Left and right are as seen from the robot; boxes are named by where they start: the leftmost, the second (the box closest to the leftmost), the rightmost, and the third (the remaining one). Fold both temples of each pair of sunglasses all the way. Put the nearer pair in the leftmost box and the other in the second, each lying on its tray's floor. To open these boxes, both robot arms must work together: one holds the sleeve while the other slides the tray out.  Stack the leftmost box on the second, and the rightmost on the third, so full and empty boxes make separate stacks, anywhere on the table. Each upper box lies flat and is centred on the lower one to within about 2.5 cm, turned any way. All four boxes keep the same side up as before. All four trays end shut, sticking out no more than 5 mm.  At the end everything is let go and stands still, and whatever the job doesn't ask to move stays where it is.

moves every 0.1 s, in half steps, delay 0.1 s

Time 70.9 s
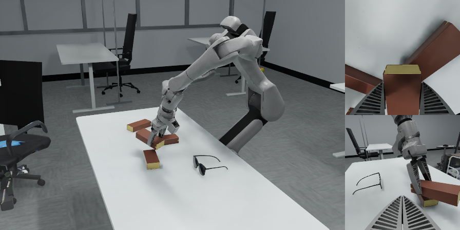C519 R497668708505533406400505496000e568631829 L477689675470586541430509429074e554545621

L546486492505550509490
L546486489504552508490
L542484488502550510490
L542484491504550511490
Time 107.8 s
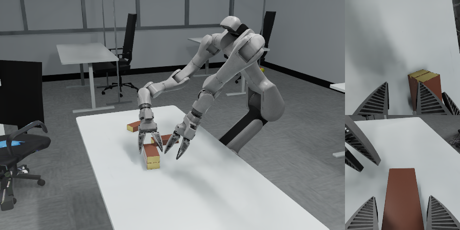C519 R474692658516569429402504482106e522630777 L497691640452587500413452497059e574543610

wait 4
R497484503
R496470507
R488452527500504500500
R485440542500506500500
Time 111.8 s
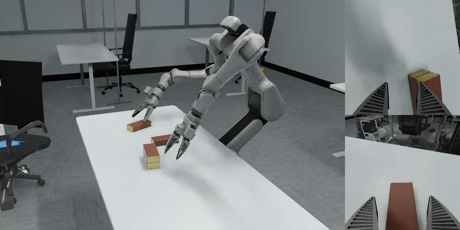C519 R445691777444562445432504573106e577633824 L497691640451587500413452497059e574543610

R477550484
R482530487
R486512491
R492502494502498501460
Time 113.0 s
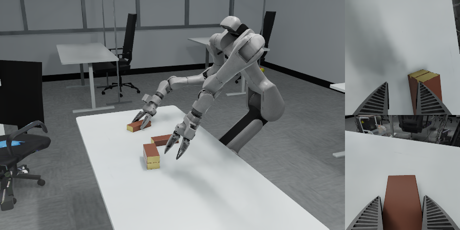C519 R442701774444562445432504573086e574636820 L497691640451587500413452497059e574543610

hold
R498482499
R498466499
R508444491500502500490
R521434475
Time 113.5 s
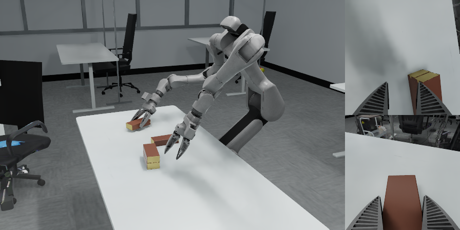C519 R442696773444562445432503573086e574636821 L497691640451587500413452497059e574543610

R541446445498506499490
R556464421498510499490
R575484395497508497490
R577492390497508497490
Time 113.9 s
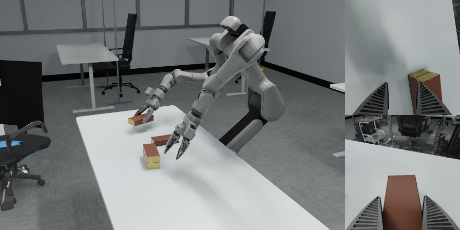C519 R449686760441561447435503576086e581636817 L497691640451587500413452497059e574543610

R584496393500510497490
R589494400500510497490
R588492414498506499490
R582494427498506499490
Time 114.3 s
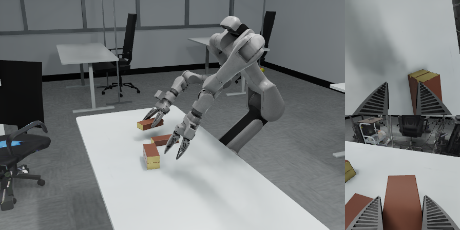C519 R466684738438561451439503579086e594637807 L497691640451587500413452497059e574543610

R561500452
R542502472
R521504491
R510506501
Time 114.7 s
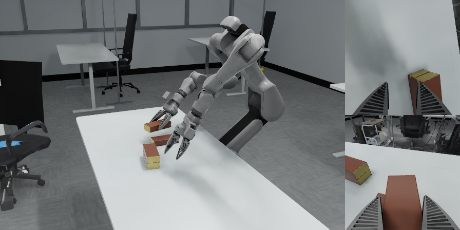C519 R476683728437561451441504581086e603635803 L497691640451587500413452497059e574543610

R506506505
R505504504
R505504504
R505504504
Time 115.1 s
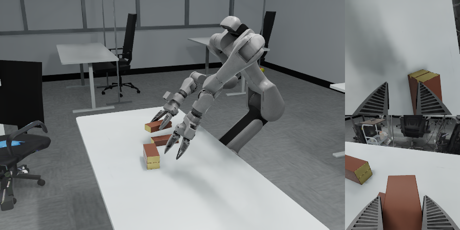C519 R476683728438561451441504581086e603635803 L497691640451587500413452497059e574543610

R503504503
hold
hold
R537512453
R571522406
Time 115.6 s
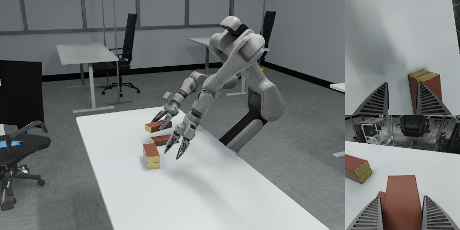C519 R478684726438562452441503581086e604635803 L497691640451587500413452497059e574543610

R551528433
R511532483
R497528500
R497520500
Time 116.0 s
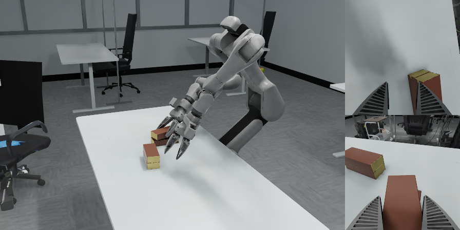C519 R486690716438562452441504581086e609633800 L497691640451587500413452497059e574543610

R497510500
R496504502
R496500502500502500523
R496500502500502500523
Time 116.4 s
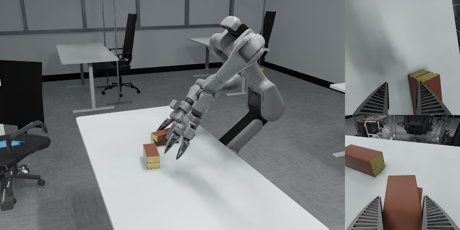C519 R486692716438562452441504581086e609633800 L497691640451587500413452497059e574543610

R499500502500500500520
hold
hold
hold
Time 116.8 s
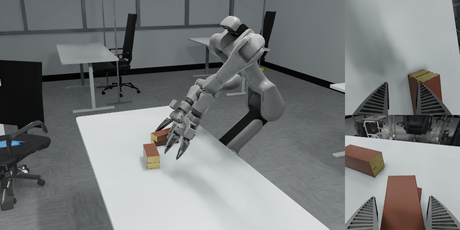C519 R486692716438562452441504581106e609633800 L497691640451587500413452497059e574543610

R500486503
R505474504
R512456507
R518446513
R517452511
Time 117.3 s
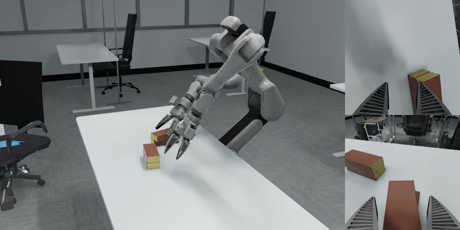C519 R487685717438562452441504581106e610632800 L497691640451587500413452497059e574543610

R514466509
R507484504
R504498501
R504502498
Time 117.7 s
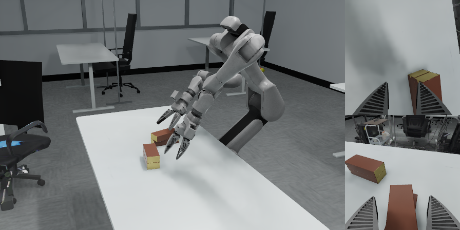C519 R488679719438562452441504581106e611631801 L497691640451587500413452497059e574543610

hold
hold
R504502498
hold
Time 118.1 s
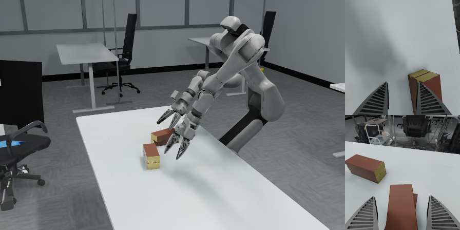C519 R489679719438562452441504581106e611631801 L497691640451587500413452497059e574543610

hold
hold
hold
hold
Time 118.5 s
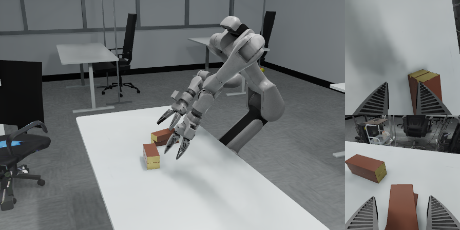C519 R489679719438562452441504581106e611631801 L497691640451587500413452497059e574543610

hold
hold
hold
hold
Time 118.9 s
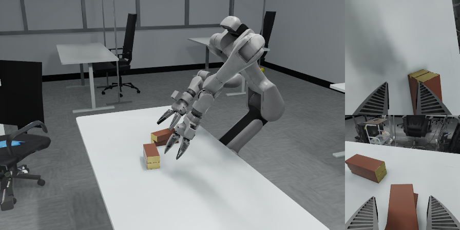C519 R489679719438562452441504581106e611631801 L497691640451587500413452497059e574543610

done
